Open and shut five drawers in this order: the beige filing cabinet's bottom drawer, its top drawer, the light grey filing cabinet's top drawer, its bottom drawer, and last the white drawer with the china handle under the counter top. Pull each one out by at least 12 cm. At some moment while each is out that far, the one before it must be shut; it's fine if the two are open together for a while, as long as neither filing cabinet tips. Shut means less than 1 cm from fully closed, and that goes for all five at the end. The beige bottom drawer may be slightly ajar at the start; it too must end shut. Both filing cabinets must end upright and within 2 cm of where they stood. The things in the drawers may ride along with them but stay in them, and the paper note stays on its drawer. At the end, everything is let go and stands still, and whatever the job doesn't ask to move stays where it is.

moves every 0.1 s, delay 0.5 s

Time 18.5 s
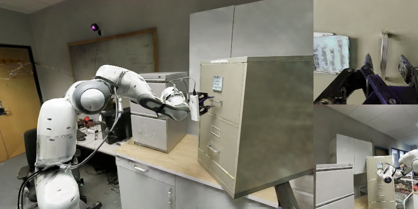C514 R582552469595492529508600502051e436523383

R498499498
R498499498
R498499498
R498499499
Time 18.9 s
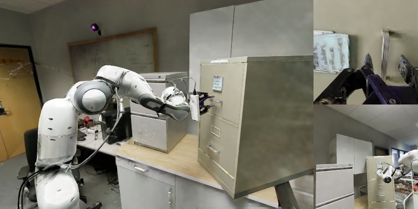C514 R582552470595492529508600502051e437523383

R498499499
R503498500
R508498500
R508498501501500500460
R507499502501500500460
R506501503500499500460
R505502504500499500463
R505503504500499500473
R505501504500500499483
R505498504501500499490
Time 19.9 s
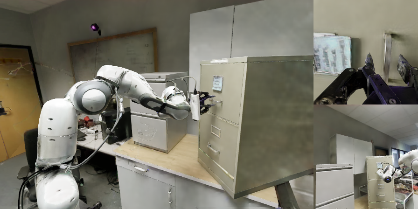C514 R582550469595492529508600502037e437523383

R505498504501500499490
R505498504501500499490
R505498504
R505498504
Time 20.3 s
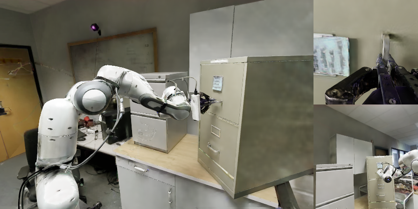C514 R583552469595493529507600502010e436523383

R505498504
R505498504
R495498501
R485498498
R471498493
R457498489
R443498485
R434498482
R428498481
R426498480
R425498479
R424498479
R428497480
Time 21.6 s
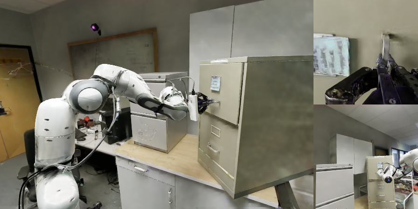C514 R577552467595493529507600502010e432521379

R431497481
R438497483
R445497485
R470497493
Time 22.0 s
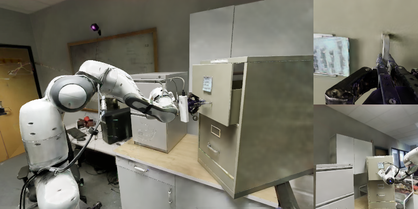C514 R563552463596493529506600502010e423517372

R494497500
R515497506
R529497510
R543497515
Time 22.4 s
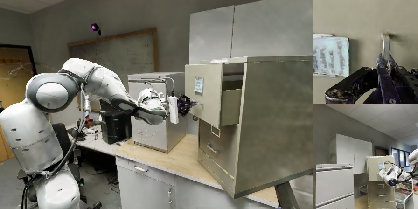C514 R551552459596494529506600502010e414515366

R554497518
R561497520
R564497521
R564497521501499497490
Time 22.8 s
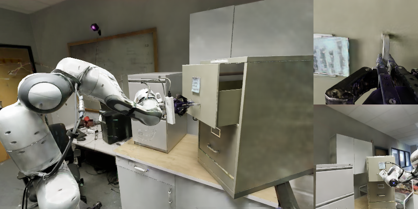C514 R550552459596494529506600502010e414515366

R562497521501499497490
R555497519
R547497517
R538497514
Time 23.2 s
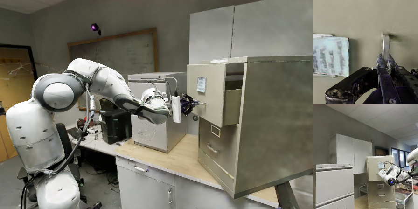C514 R561552462596494528506600501010e421516371

R530497511
R524497510
R519498508
R517498507
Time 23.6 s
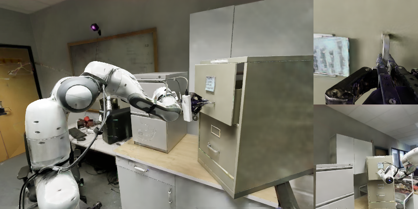C514 R573552466596494528506600501010e430519378

R515498507
R515498507
R515498507
R515498507
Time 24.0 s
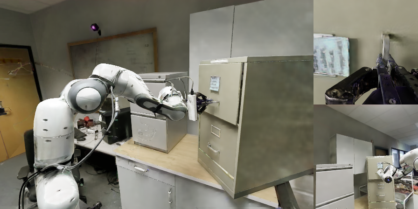C514 R579552468596493528506600501010e434522381

R515498507
R514498507
R514498507
R514498507
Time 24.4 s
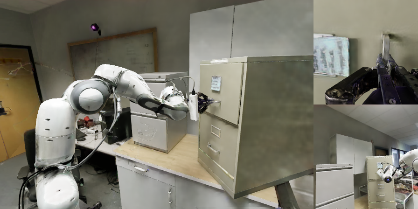C514 R580552468596493528506600501010e435522382

R514498507
R515498507
R515498507
R517498508
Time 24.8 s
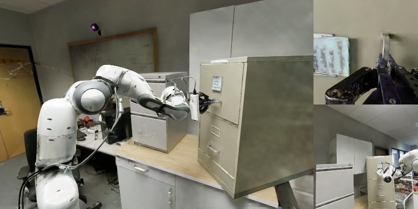C514 R582552469596493528507600501010e437523383

R519498508
R515498507
R512498506
R509498505
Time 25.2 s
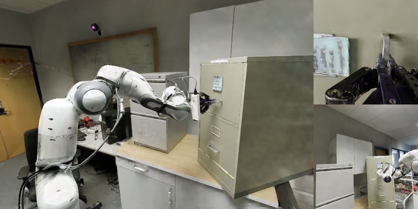C514 R583552469596493528506600501010e437523383

R507498504
R504498504
R501498503
R500498502
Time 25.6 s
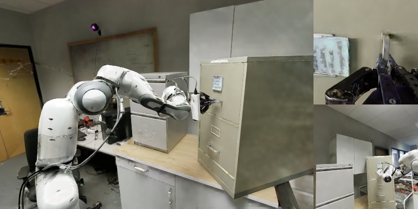C514 R583552469596494528506600501010e437523383

R500498502501499498540
R500498502501499498540
R500498502501499498539
R500498502501499498529
R500499502501499498520
R500499502501499498511
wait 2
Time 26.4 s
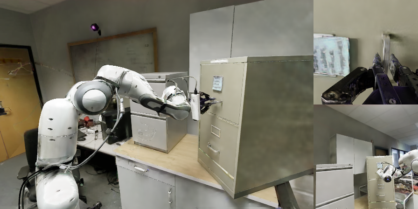C514 R583551469596494528506600501031e437523383

hold
hold
hold
hold
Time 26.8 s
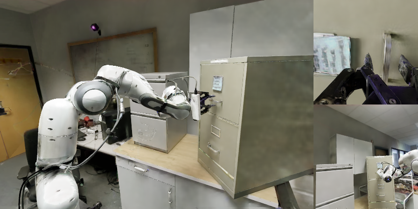C514 R583551469595492530507600502051e437523383

hold
hold
hold
hold
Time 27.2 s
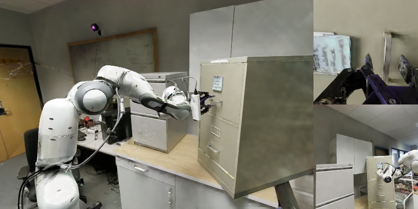C514 R583551470595492530508600502051e437523383

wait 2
R491500497
R483500495
R469500492
R456498490
R450497488
R445495491501499499500
R443495495501498499500
R444495499501498499500
R446494506501497499500
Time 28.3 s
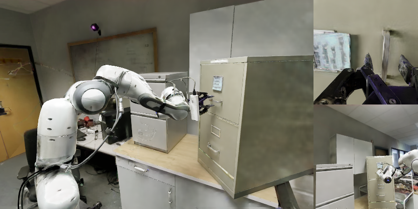C514 R579551470595491530508600502051e434522382

R449492512502496498500
R453492514502496498500
R455492517502496498500
R456492519503496498500
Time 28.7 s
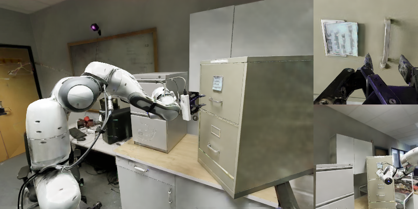C514 R565549471594490533510599504051e426518377

R458492520503496498500
R459491521503496498500
R459491521503495498500
R461491520503496498500
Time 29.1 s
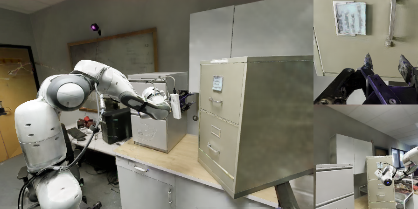C514 R552547477592486538512599507051e421517373

R460491520503496498500
R460491521502496498500
R461492520502496499500
R461492520502496499500
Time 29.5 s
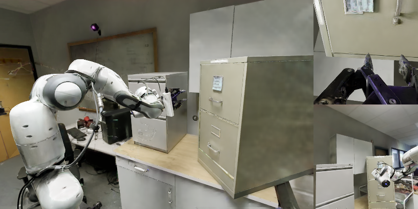C514 R540543486589482543514598511051e418516372

R461492520503496499500
R462492519503496499500
R462493520503496498500
R462493520503496498500
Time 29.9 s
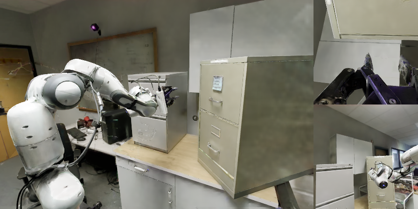C514 R529540495585478548517598514051e415516372

R464493520502496498500
R463493521502496499500
R464492523502496499500
R465492523503496498500
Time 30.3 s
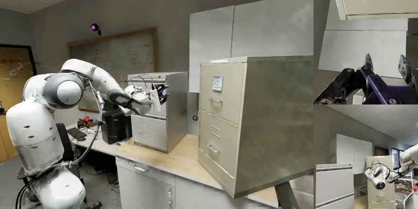C514 R518537504581475553518597518051e414516372

R466491525503496498500
R466491527503496498500
R468492529502496499500
R468491531502496499505
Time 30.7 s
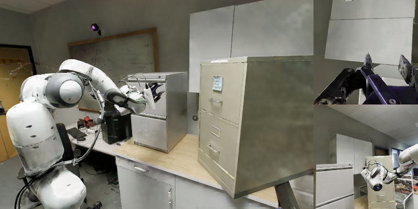C514 R506534512577471557520596522051e413516373

R469491533502496498505
R470491532502496498500
R470492534502496498500
R469491535501496497500
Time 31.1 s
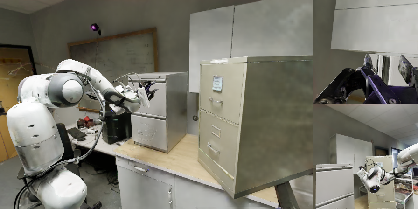C514 R494531519572467561521594527051e412516374

R470491535501496497500
R475490540501496497500
R481490545501496497500
R488491543500497497500
